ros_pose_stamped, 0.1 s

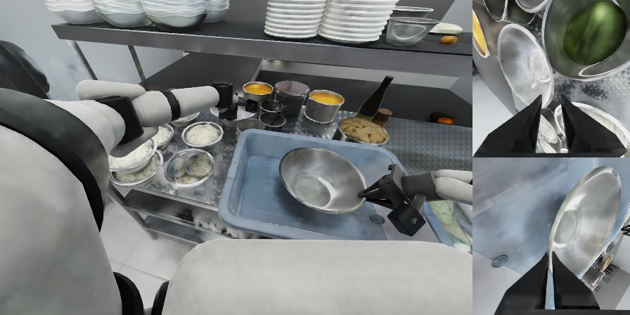R 293 -271 135, 33 43 -84, 55 64 54, 6. L 685 85 123, 56 -5 -83, -83 6 -56, 32. Base. Camera 64 60 506, 70 0 -72, 1 -100 1
right_pose: {position: {x: 0.2925, y: -0.2708, z: 0.1353}, orientation: {x: 0.331, y: 0.901, z: 0.269, w: 0.084}}
right_gripper: {position: 0.0060}
left_pose: {position: {x: 0.6849, y: 0.0851, z: 0.1228}, orientation: {x: -0.649, y: 0.702, z: -0.219, w: 0.195}}
left_gripper: {position: 0.0317}
base: {forward: 0.0000, left: 0.0000, turn_left: 0.000}

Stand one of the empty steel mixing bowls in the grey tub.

right_pose: {position: {x: 0.2931, y: -0.2729, z: 0.1344}, orientation: {x: 0.330, y: 0.902, z: 0.265, w: 0.087}}
right_gripper: {position: 0.0000}
left_pose: {position: {x: 0.6849, y: 0.0850, z: 0.1227}, orientation: {x: -0.650, y: 0.701, z: -0.218, w: 0.195}}
left_gripper: {position: 0.0323}
